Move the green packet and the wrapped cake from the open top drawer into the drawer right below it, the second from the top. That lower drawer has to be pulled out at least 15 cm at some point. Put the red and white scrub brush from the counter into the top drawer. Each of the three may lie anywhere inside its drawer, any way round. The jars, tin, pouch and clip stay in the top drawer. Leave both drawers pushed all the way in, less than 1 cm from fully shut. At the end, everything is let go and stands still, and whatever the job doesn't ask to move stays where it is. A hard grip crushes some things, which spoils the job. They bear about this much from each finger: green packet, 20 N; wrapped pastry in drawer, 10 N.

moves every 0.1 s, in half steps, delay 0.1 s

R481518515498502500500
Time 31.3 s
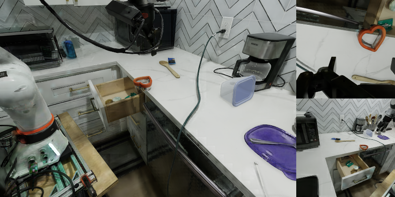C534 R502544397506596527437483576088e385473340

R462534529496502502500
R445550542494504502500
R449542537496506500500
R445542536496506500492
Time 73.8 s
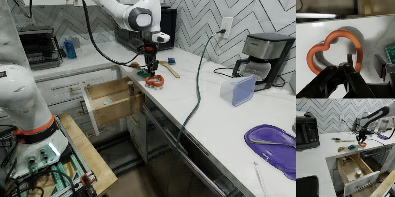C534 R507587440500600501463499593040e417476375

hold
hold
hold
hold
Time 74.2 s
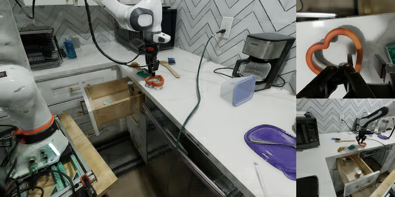C534 R508588440499600500463500593040e418477376

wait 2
R500520496
R502542494
R502550494
R502552496
R504538500
R504524502
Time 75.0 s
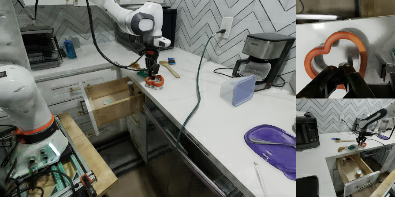C534 R508593439498600499463500593040e420477377

R504512504504500494460
R504508504504500494460
R502506502504500496462
R498506500502500496472
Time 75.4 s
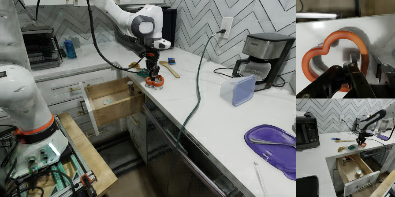C534 R509595439499600499463500593023e421478377

R498502500502500498481
R498500500500500498490
R496500498500500500493
R496500498500500500493
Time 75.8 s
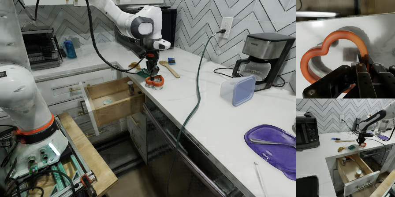C534 R509595439500600500463500593007e421478377

R496500498500500500493
hold
hold
hold
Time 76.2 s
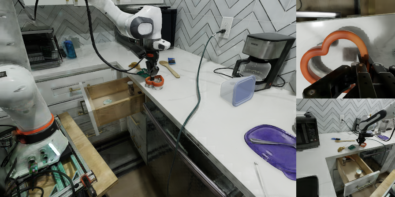C534 R508595439500600501463500593007e420478377

hold
R500486500
R500472502
R500436500
R500402500
R498412500
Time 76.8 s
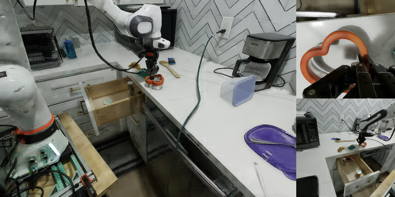C534 R508593439501600501463499593007e419477376

R500434500
R500464498
R502486498
R504492500
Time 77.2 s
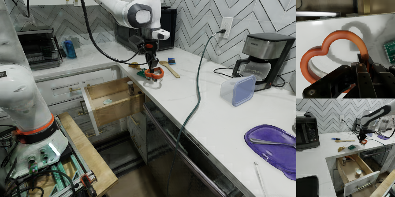C534 R508584439501600502462499593007e415475373

R506492500
R508494503
R508498503
R506502502
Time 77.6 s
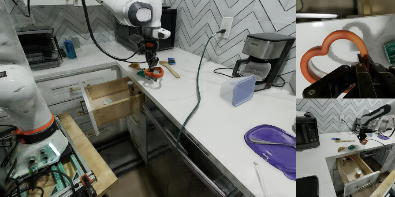C534 R508583439500600501463499593007e416475373

R504504502
hold
hold
hold
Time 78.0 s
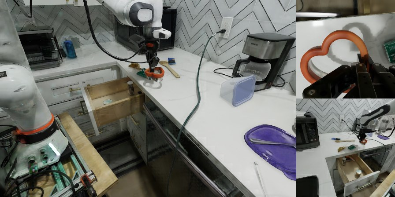C534 R508583439499600501463499593007e416476374

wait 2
R472492504498504500493
R443484512498506500493
R417478516498508498493
R425478511500506498493
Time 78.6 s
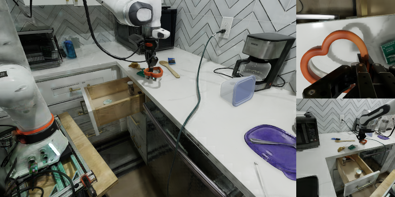C534 R506583441499600500464500593007e416475374

R416490504500508498493
R410502500500510498493
R398512499500510498493
R416512500500508496493
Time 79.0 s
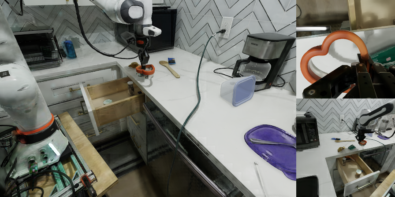C534 R495581444498600499466500594007e410474371

R416516502502510494493
R418522504502510494493
R409528508502512494493
R427524505502508494493
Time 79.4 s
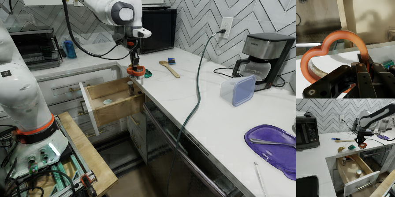C534 R482584446497600498470501595007e405472369

R427528509505508492493
R427532511505508492493
R419540512504510494493
R433532509504508494493
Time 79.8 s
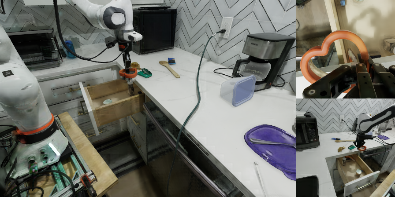C534 R472588449498600498472502596007e402472368

R441542516504506494493
R448552523506504494493
R448564530506504496493
R460556525504502496493
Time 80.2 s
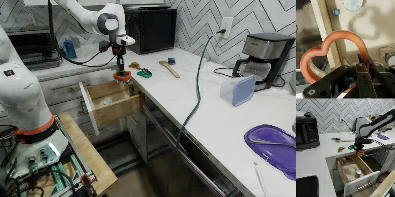C534 R463594452499600498474502596007e401472369

R468566532
R477574539504500498493
R479584545504498498493
R484572535
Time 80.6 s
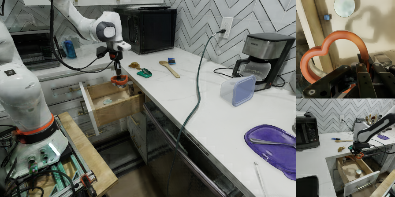C534 R458603456499600499473501596007e404473373

R486576535502498498493
R489578539502498496493
R489584545504496496493
R491570539
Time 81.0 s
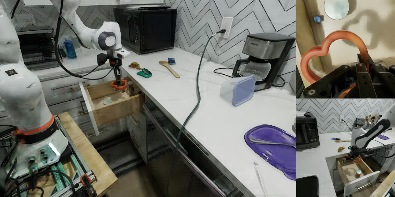C534 R455614460499600498470501596007e409476381

R488576533
R486580529
R484584525504500498493
R485572521
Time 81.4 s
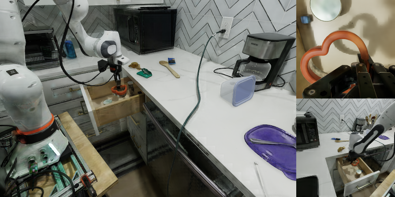C534 R453625464500600499469501595007e414480389

R491566515
R497554512
R499546508
R501538508
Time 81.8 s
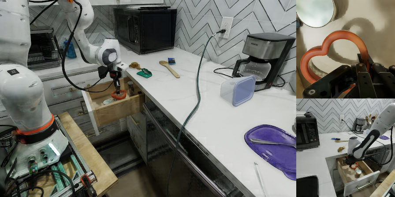C534 R451635465499600498468501595007e418484395

R499532508
R499526508
R500518506
R500516506
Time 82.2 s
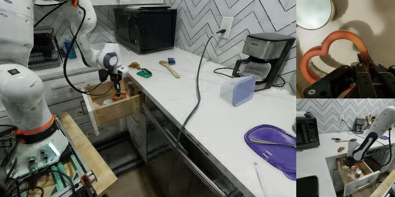C534 R451640465499600498468501595007e420487398

R502516506
R502518506
R500518506
R500514506
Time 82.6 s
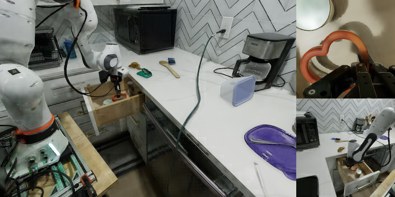C534 R451642466499600498468501595007e421488399

R500508506
R500504506
R502500506
hold
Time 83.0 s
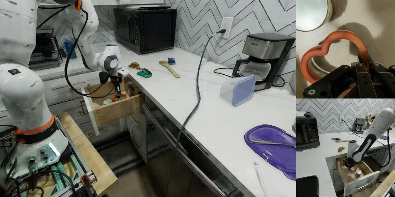C534 R451643466499600499468501595007e422489400

hold
R498500496
R496500494
R496500494
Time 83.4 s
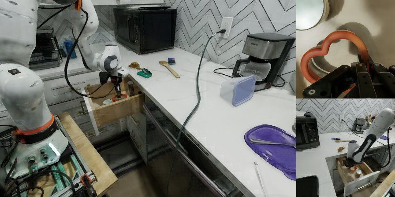C534 R451643467500600500469500595007e422489400

R498500496
hold
hold
hold
R500498498500500500525
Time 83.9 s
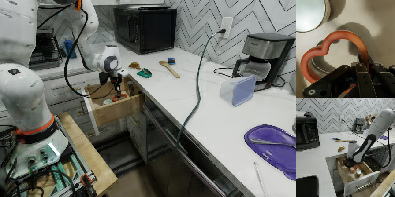C534 R451644466500600500469500595007e422489400

R500498498500500500525
R500498500500500500524
R500498500500500500515
R500498500500500500506
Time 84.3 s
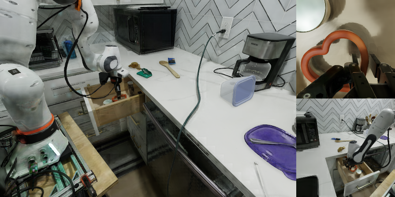C534 R451644466500600500469500595029e422489400

R500498500
R500498500
R500498500
R500498500
R498498500
R498498498
hold
R490452495
R480406495500498498500
R443380486500496496500
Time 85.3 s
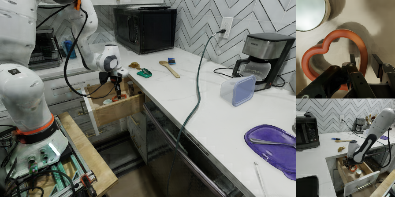C534 R451642467501600501469499595032e420487399

R406370473500494494500
R388392464498494494500
R387416458498494494500
R399436459498496494500
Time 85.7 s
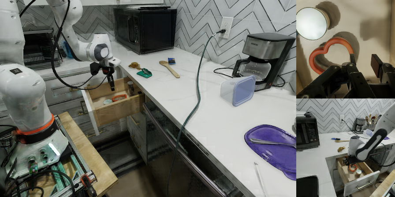C534 R440625466505600503465499594032e410479388

R428456465
R432462469496496494500
R430462471496496494500
R420460474497494492500
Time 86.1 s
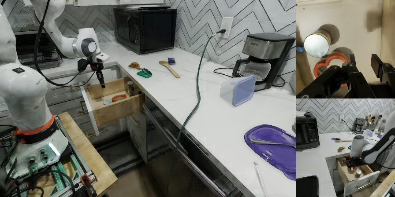C534 R428618462507600504463499593032e401474378

R433464477498496494500
R431464477499496492500
R429464477499496492500
R419464476497494490500
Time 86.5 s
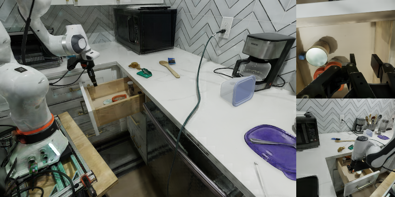C534 R417614460510599505461500592032e395472371

R433470479497496492500
R431476481499496490500
R427482481499494490500
R417486480497494490500
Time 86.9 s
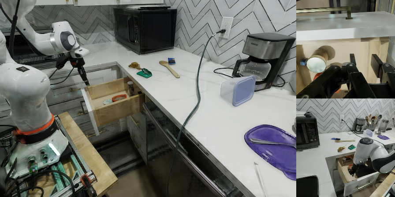C534 R405610458514599505458501591032e390471365

R431488483497494492500
R433502487497494490500
R432518493497494488500
R422532495497494488500
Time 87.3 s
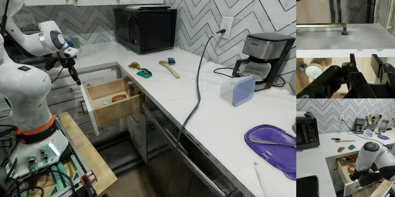C534 R394610456518598506455503589032e387471362

R436530498497496492500
R459552511496498494500
R484570525
R494580534
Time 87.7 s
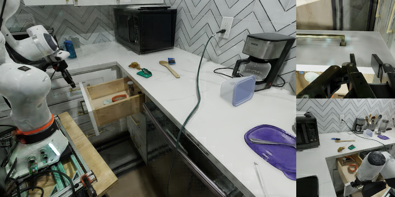C534 R387614454525596507453506588032e386472365

R505576542496502504500
R513564547498502506500
R528544554500500504500
R540528559502500502500
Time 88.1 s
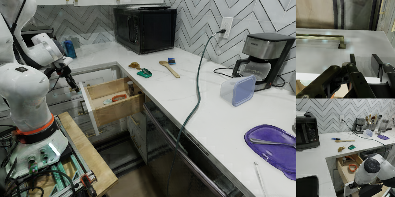C534 R390623456528596506454508588032e391473377

R556516562502500500500
R500500500500500500500
R500500500
R492498495
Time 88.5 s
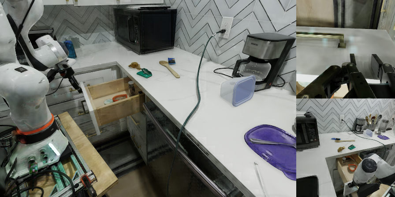C534 R393625457529596506453508588031e393474380

R492498499
R492496503
R492496503
R492496503
R495496508
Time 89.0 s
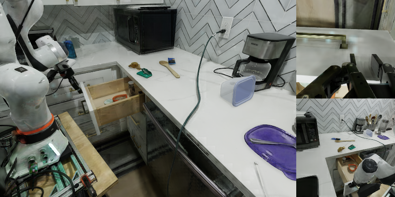C534 R393625456529596506453509588031e393474380

R501496510502500502500
R505496510
R509498513504500502500
R513498513
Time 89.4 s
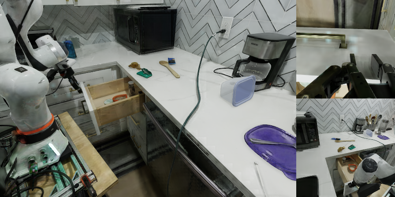C534 R393625456529596506454508588031e393474380

R513500513
R513498513
R513498513
R513498511
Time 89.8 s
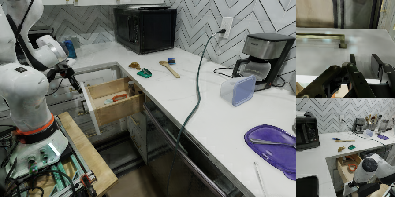C534 R393625457528596507454507589031e393474380

R513498511
R513498511
R513498511
R513498511
R511498511
R511498511
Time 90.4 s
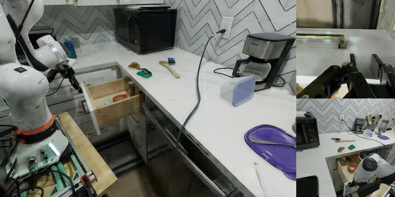C534 R393625457527596507454506589031e394474380

R509498509
R507498509
R505498508
R504498506
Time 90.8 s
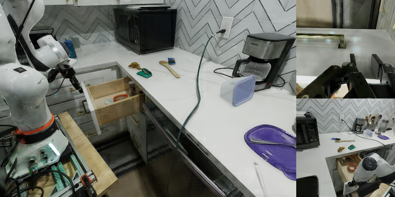C534 R394625457527596508454506588031e394474380

R502498506
R502498504
R500498504
hold
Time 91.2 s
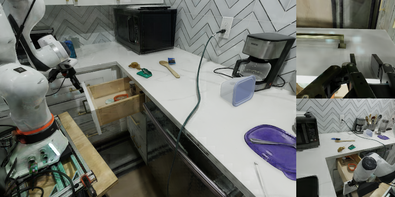C534 R395625458527596508454506588031e394474380

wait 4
R515502509500500498500
R535502518502500496500
R560502532502500494500
R579504544505502492500
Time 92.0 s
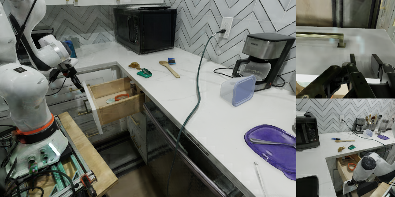C534 R397625459528595508453506588031e395474381

R575504541505502492500
R579504544505502492500
R577504543505502492500
R564506534504502494500
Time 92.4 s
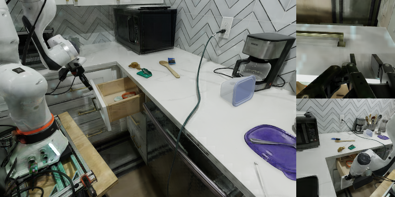C534 R409624466532594511453506588031e399476384

R566506537504504494500
R569506539505502492500
R560508532502502494500
R566508537503502492500
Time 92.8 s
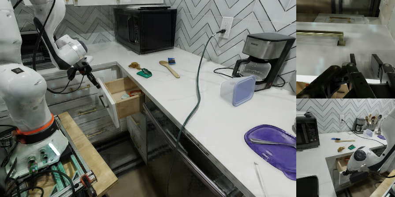C534 R419624471535593513453506588031e403478388

R571508539503502492500
R562510534502502494500
R568510537504502494500
R571510539504502494500
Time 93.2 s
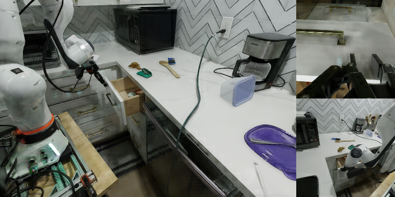C534 R430624477539591514453506588031e407480391

R560512534504502494500
R566512537504504494500
R569512539504504494500
R560514534504504494500
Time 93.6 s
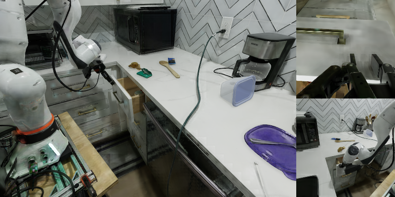C534 R441624483543589516453506588031e411482395

R560514534
R556514532
R550514528
R533514518
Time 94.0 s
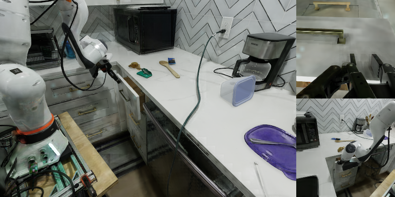C534 R451624488545587518454506589031e415485398

R525514516
R517516513
R513516511
R509516511
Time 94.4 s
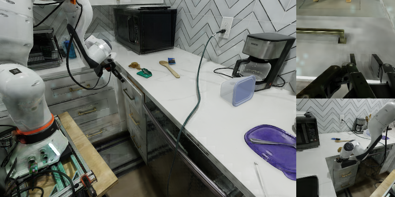C534 R457624491546587518455506589032e417487399

R507516509
R504516506
R504516506
R502518506
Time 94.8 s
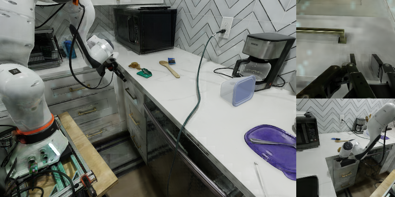C534 R460624493547586518454507589032e419488400

R500518506
R496518502
R490518499
R488518499
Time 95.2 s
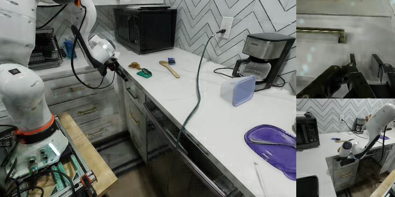C534 R462624494547586518454507589032e419488401

R488518499
R488518499
R488518499
R488518499
R488518499
R488518499
R488518499
R488518499
R488518499
R488518499
R461522483498498504500
R436526466494496504500
R415530452492492503500
R408548442484482501500
R408560436476474498500
